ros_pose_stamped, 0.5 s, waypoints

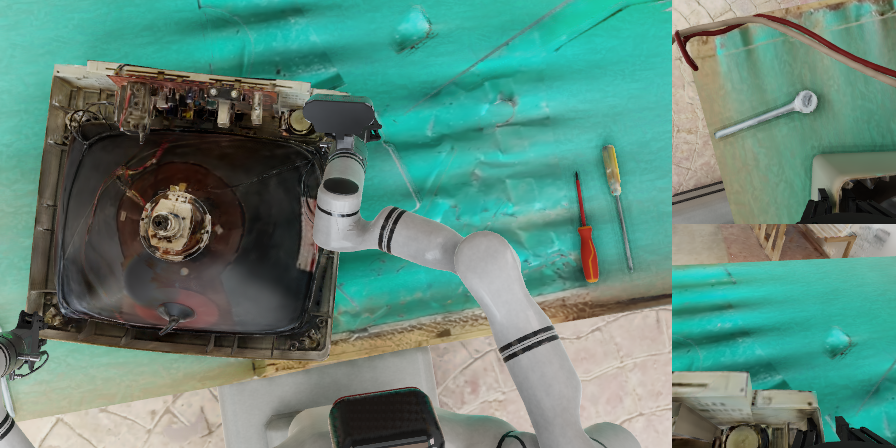R 512 -82 112, 52 -24 -82, -23 -96 13, 24. L 241 465 104, 11 -6 -99, 96 -23 12, 19. Camera 253 97 1449, 7 -9 -99, -15 -99 8
right_pose: {position: {x: 0.5119, y: -0.0818, z: 0.1122}, orientation: {x: 0.949, y: -0.092, z: 0.284, w: 0.098}}
right_gripper: {position: 0.0238}
left_pose: {position: {x: 0.2412, y: 0.4650, z: 0.1045}, orientation: {x: 0.785, y: 0.616, z: 0.023, w: 0.058}}
left_gripper: {position: 0.0189}

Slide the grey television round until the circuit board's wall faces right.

right_pose: {position: {x: 0.5070, y: -0.1145, z: 0.1151}, orientation: {x: 0.946, y: -0.117, z: 0.273, w: 0.131}}
right_gripper: {position: 0.0167}
left_pose: {position: {x: 0.2846, y: 0.4538, z: 0.1080}, orientation: {x: 0.791, y: 0.601, z: 0.056, w: 0.094}}
left_gripper: {position: 0.0173}
